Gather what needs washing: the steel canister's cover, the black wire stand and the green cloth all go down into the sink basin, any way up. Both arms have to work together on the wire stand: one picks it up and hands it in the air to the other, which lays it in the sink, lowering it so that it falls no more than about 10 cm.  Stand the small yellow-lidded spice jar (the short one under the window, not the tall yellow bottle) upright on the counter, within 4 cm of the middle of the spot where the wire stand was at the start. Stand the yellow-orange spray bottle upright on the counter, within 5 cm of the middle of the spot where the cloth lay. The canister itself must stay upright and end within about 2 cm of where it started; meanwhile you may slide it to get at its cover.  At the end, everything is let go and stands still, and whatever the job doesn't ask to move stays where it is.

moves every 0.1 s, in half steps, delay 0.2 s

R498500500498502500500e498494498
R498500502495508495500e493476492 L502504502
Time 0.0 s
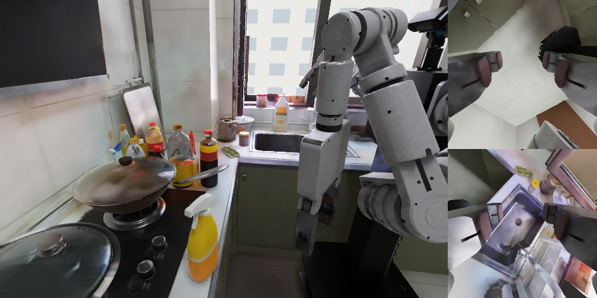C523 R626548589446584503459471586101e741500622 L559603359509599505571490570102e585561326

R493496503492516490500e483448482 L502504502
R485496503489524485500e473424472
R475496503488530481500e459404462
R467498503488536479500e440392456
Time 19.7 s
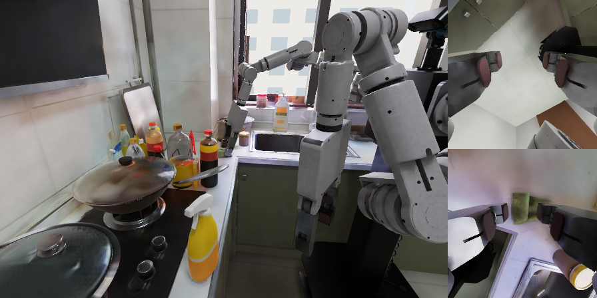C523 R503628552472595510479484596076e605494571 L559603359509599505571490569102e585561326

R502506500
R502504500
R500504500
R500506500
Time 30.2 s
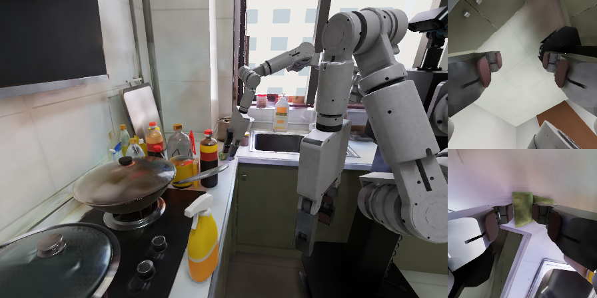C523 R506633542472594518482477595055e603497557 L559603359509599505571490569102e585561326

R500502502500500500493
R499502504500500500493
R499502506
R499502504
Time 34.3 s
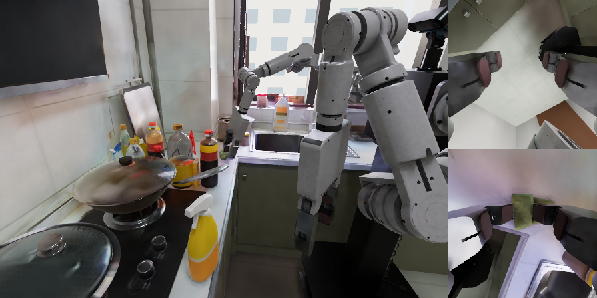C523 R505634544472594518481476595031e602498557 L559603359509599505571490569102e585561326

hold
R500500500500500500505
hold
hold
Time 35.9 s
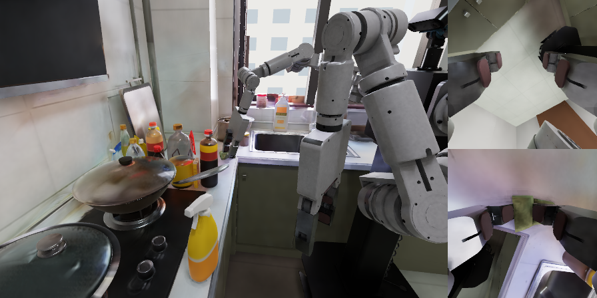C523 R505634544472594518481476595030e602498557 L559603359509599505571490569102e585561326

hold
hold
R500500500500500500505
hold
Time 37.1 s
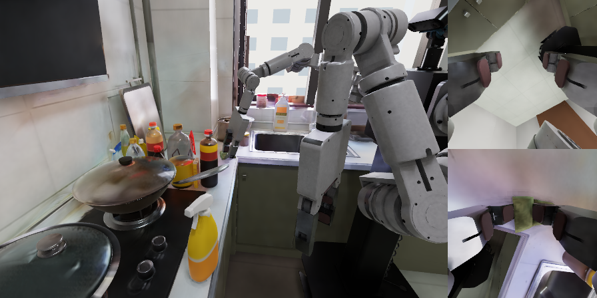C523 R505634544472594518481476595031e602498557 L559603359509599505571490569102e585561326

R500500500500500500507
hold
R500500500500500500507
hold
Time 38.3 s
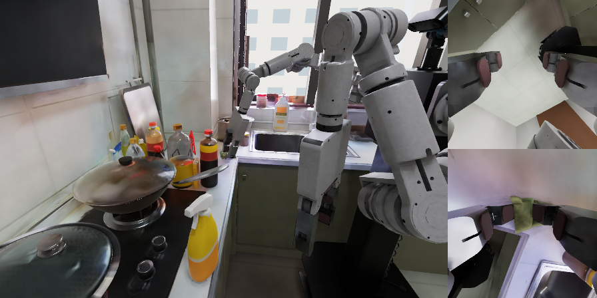C523 R505634544472594518481476595029e602498557 L559603359509599505571490569102e585561326

R500500500500500500506
hold
R500500500500500500507
hold
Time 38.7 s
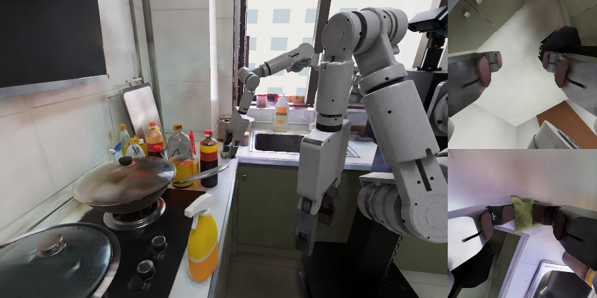C523 R505634544472594518481476595029e602498557 L559603359509599505571490569102e585561326

R500500500500500500506
hold
R500500500500500500506
hold
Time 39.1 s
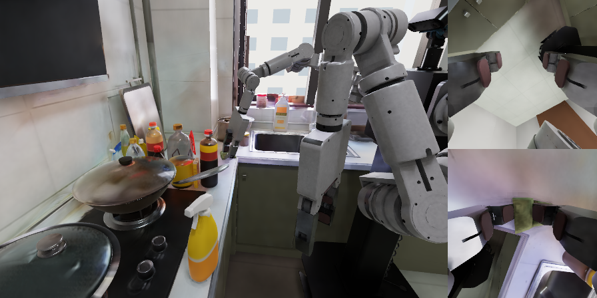C523 R505634544472594518481476595030e602498557 L559603359509599505571490569102e585561326

R500500500500500500507
hold
R500500500500500500507
hold
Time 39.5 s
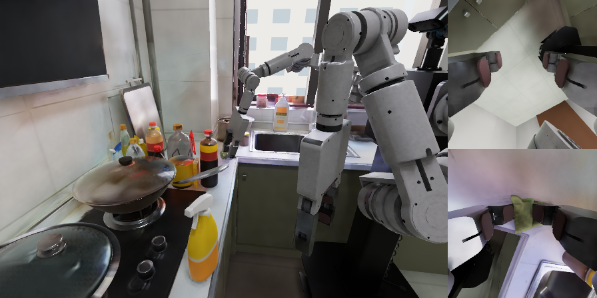C523 R505634544472594518481476595031e602498557 L559603359509599505571490569102e585561326

R500500500500500500506
hold
R500500500500500500507
hold
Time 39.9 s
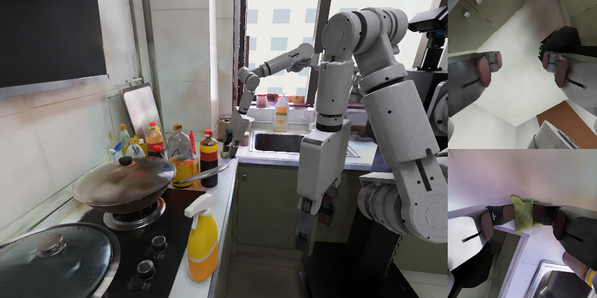C523 R505634544472594518481476595030e602498557 L559603359509599505571490569102e585561326

R500500500500500500506
hold
R500500500500500500507
hold
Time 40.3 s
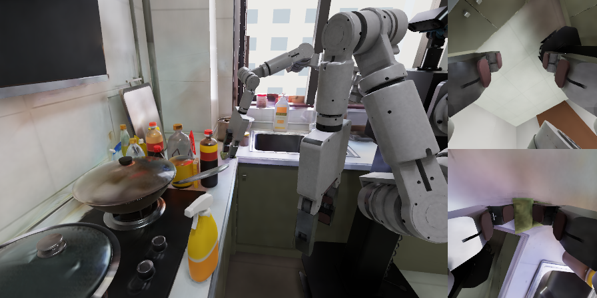C523 R505634544472594518481476595030e602498557 L559603359509599505571490569102e585561326

R500500500500500500507
hold
R500500500500500500506
hold
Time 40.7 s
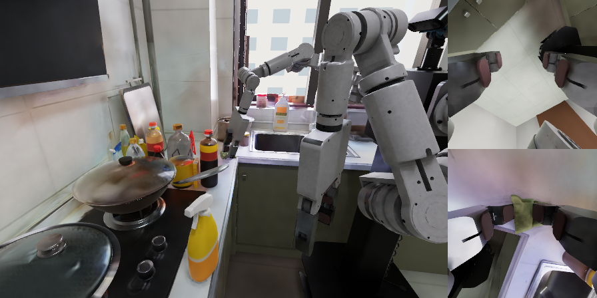C523 R505634544472594518481476595031e602498557 L559603359509599505571490569102e585561326

R500500498500500500507
R500496500500500500495
R500492500
R499480504
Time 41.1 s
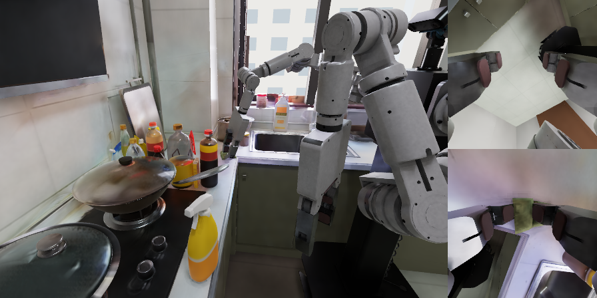C523 R505634544472594518481476595029e602498557 L559603359509599505571490569102e585561326

R500470508
R497448522
R494430536
R495454523
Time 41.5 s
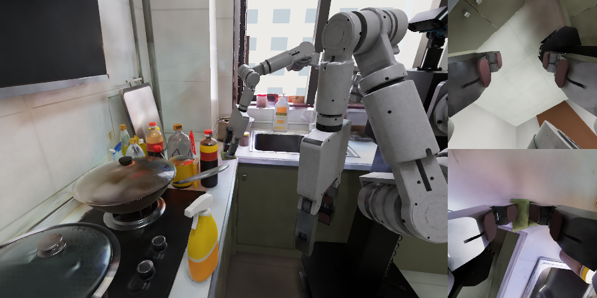C523 R505629545472594518481476595025e603496558 L559603359509599505571490569102e585561326

R497486505
R500500500
hold
hold
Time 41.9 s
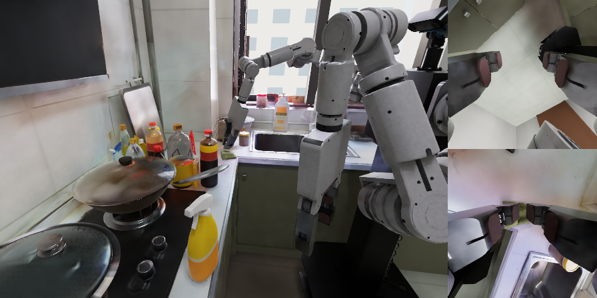C523 R504621550472594519482476595025e605492561 L559603359509599505571490569102e585561326

hold
hold
hold
hold
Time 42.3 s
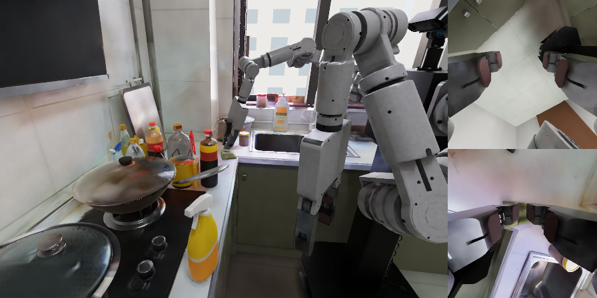C523 R504621550472594519482476595027e605492561 L559603359509599505571490569102e585561326

hold
hold
hold
hold
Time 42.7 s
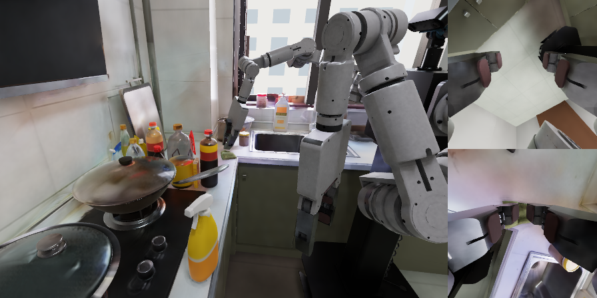C523 R504621550472594519482476595027e605492561 L559603359509599505571490569102e585561326

hold
hold
hold
hold
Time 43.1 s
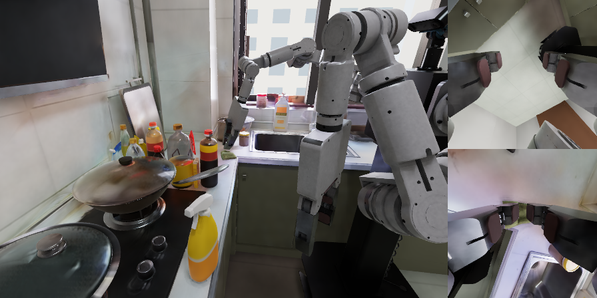C523 R504621550472594519482476595027e605492561 L559603359509599505571490569102e585561326

hold
hold
hold
hold
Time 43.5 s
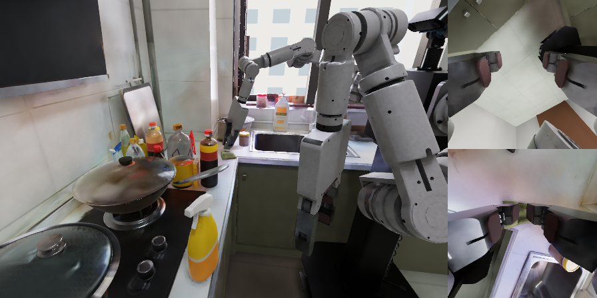C523 R504621550472594519482476595026e605492561 L559603359509599505571490569102e585561326

hold
hold
hold
hold
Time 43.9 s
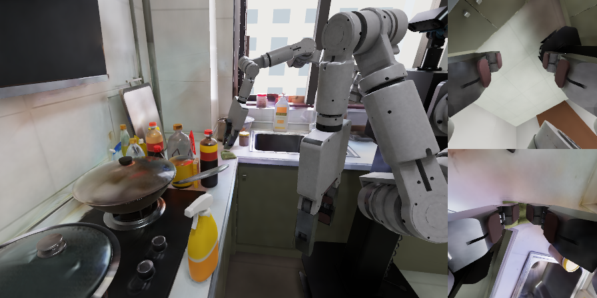C523 R504621550472594519482476595025e605492561 L559603359509599505571490569102e585561326

hold
hold
hold
hold
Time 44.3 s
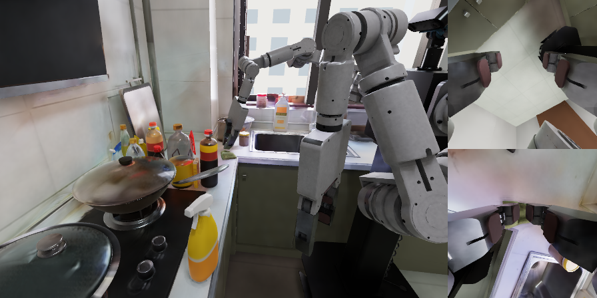C523 R504621550472594519482476595025e605492561 L559603359509599505571490569102e585561326

hold
hold
hold
hold
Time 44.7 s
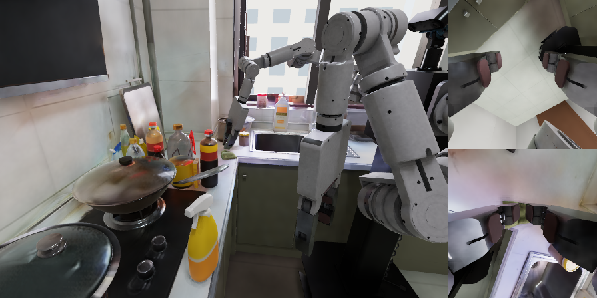C523 R504621550472594519482476595026e605492561 L559603359509599505571490569102e585561326

hold
hold
hold
hold
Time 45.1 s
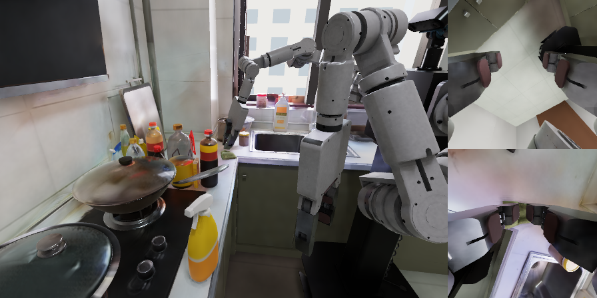C523 R504621550472594519482476595026e605492561 L559603359509599505571490569102e585561326

hold
hold
hold
hold
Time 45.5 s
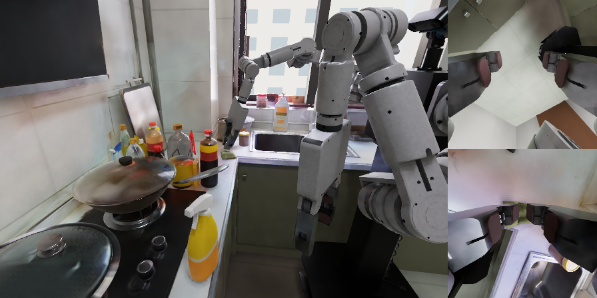C523 R504621550472594519482476595027e605492561 L559603359509599505571490569102e585561326

hold
hold
hold
hold
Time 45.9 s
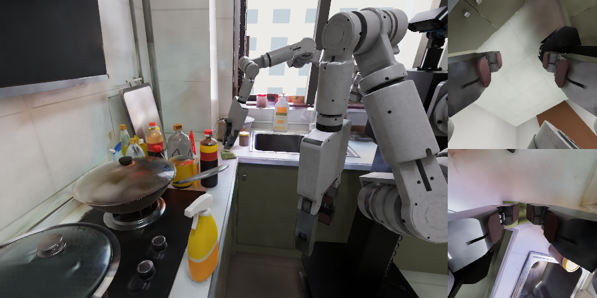C523 R504621550472594519482476595027e605492561 L559603359509599505571490569102e585561326

hold
hold
hold
hold
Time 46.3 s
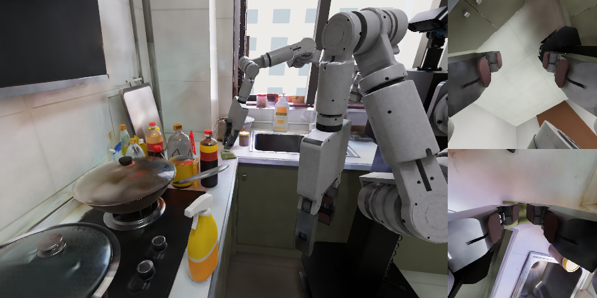C523 R504621550472594519482476595026e605492561 L559603359509599505571490569102e585561326

hold
hold
hold
hold
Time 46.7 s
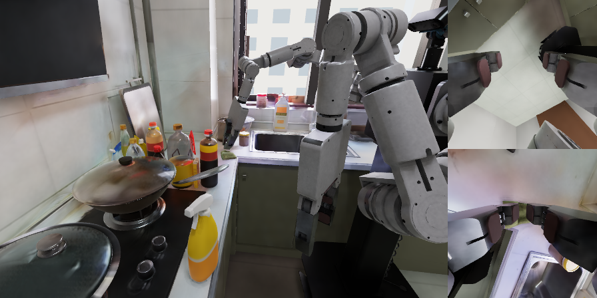C523 R504621550472594519482476595026e605492561 L559603359509599505571490569102e585561326

hold
hold
hold
hold
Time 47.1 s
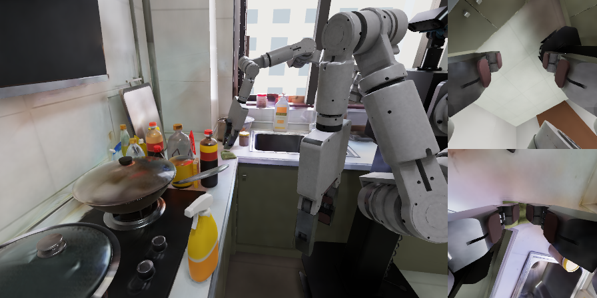C523 R504621550472594519482476595025e605492561 L559603359509599505571490569102e585561326

hold
hold
hold
hold
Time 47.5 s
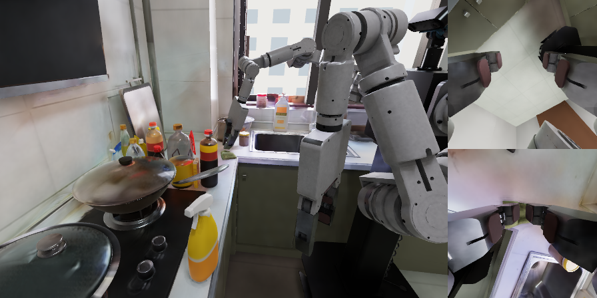C523 R504621550472594519482476595026e605492561 L559603359509599505571490569102e585561326

hold
hold
hold
hold
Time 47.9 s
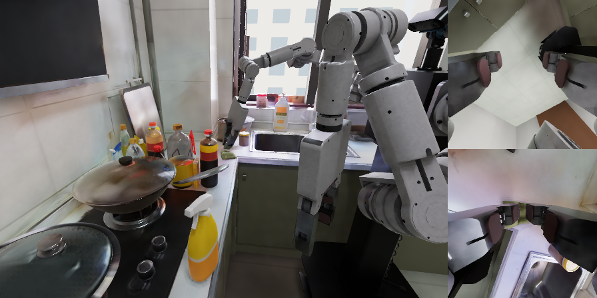C523 R504621550472594519482476595026e605492561 L559603359509599505571490569102e585561326

hold
hold
hold
hold
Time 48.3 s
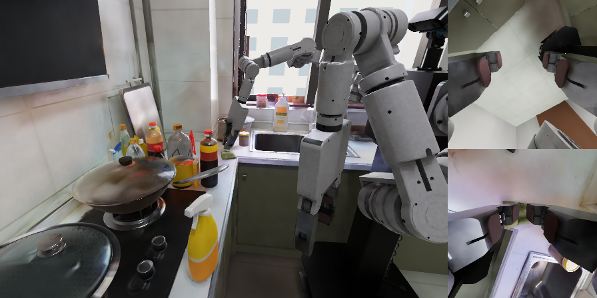C523 R504621550472594519482476595027e605492561 L559603359509599505571490569102e585561326

hold
hold
hold
hold
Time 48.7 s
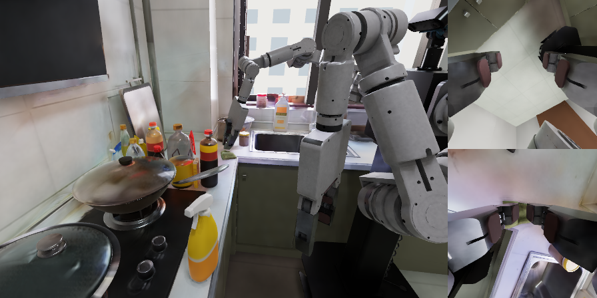C523 R504621550472594519482476595027e605492561 L559603359509599505571490569102e585561326

hold
hold
hold
hold
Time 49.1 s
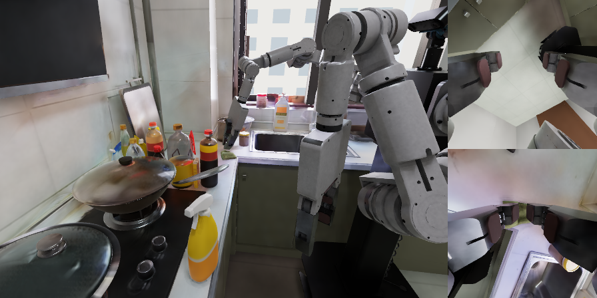C523 R504621550472594519482476595027e605492561 L559603359509599505571490569102e585561326

hold
hold
hold
hold
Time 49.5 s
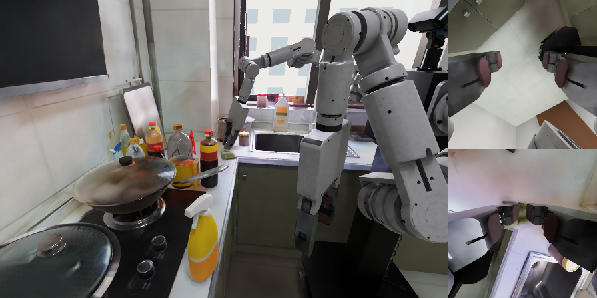C523 R504621550472594519482476595027e605492561 L559603359509599505571490569102e585561326

hold
hold
hold
hold
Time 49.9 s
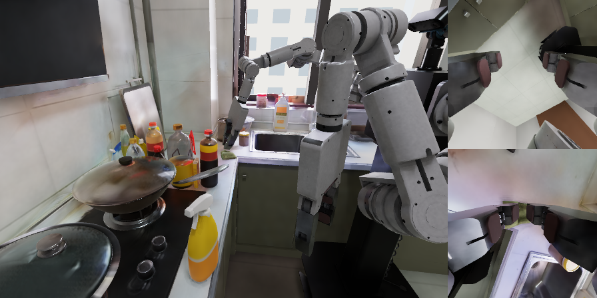C523 R504621550472594519482476595026e605492561 L559603359509599505571490569102e585561326

hold
hold
hold
hold
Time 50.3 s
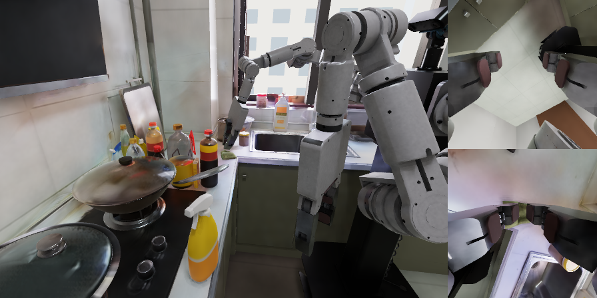C523 R504621550472594519482476595026e605492561 L559603359509599505571490569102e585561326

hold
hold
hold
hold
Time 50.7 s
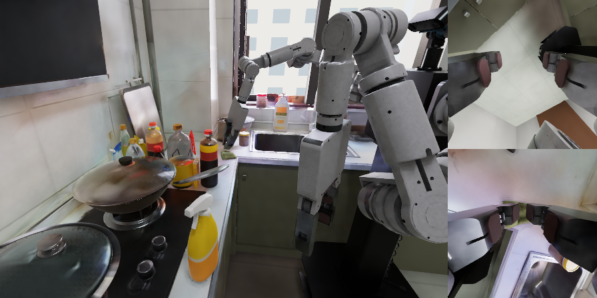C523 R504621550472594519482476595025e605492561 L559603359509599505571490569102e585561326

hold
hold
hold
hold
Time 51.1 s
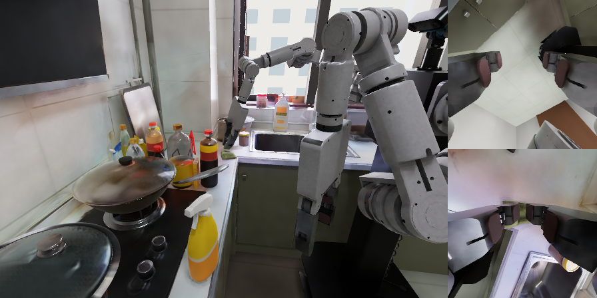C523 R504621550472594519482476595025e605492561 L559603359509599505571490569102e585561326

hold
hold
hold
hold
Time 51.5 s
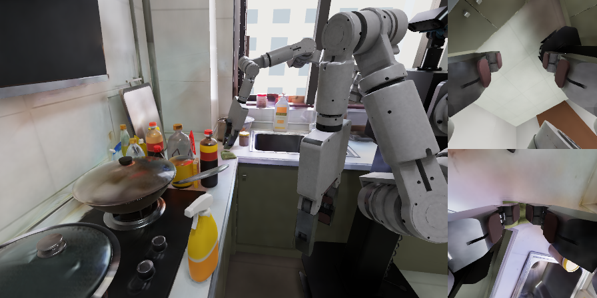C523 R504621550472594519482476595026e605492561 L559603359509599505571490569102e585561326

hold
hold
hold
hold
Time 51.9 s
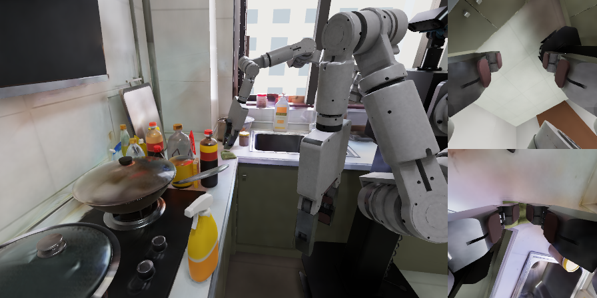C523 R504621550472594519482476595026e605492561 L559603359509599505571490569102e585561326

hold
hold
hold
hold
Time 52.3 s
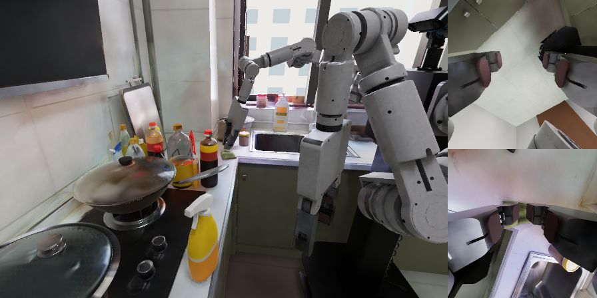C523 R504621550472594519482476595027e605492561 L559603359509599505571490569102e585561326

hold
hold
hold
hold
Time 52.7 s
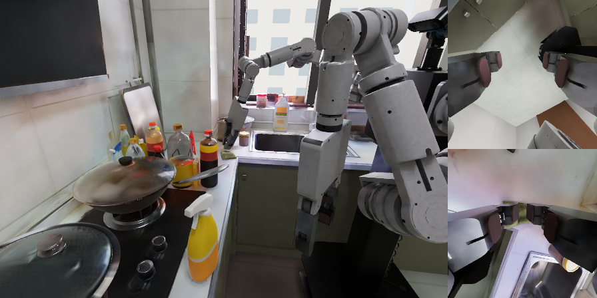C523 R504621550472594519482476595027e605492561 L559603359509599505571490569102e585561326

hold
hold
hold
hold
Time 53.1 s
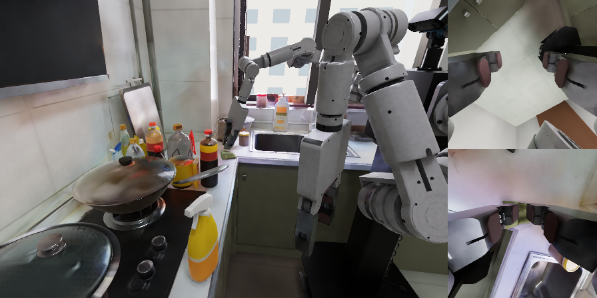C523 R504621550472594519482476595027e605492561 L559603359509599505571490569102e585561326

hold
hold
hold
hold
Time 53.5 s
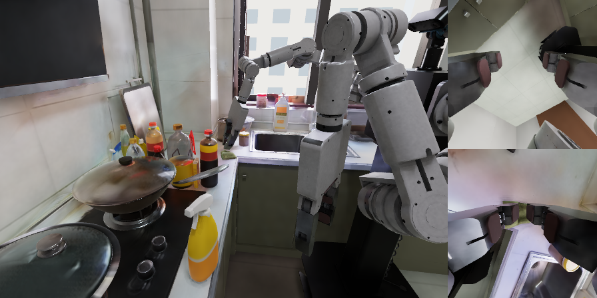C523 R504621550472594519482476595026e605492561 L559603359509599505571490569102e585561326

hold
hold
hold
hold
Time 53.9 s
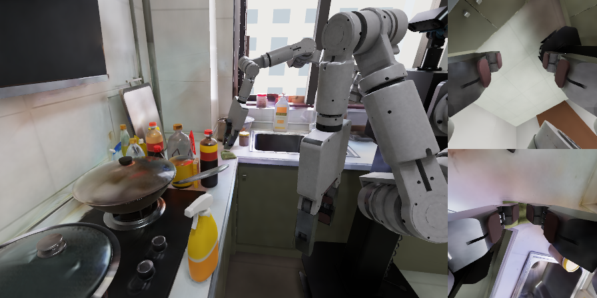C523 R504621550472594519482476595026e605492561 L559603359509599505571490569102e585561326

hold
hold
hold
hold
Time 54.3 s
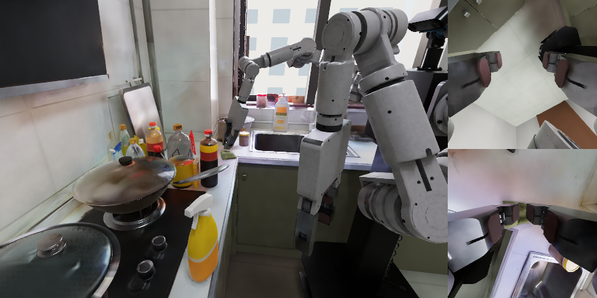C523 R504621550472594519482476595025e605492561 L559603359509599505571490569102e585561326

hold
hold
hold
hold
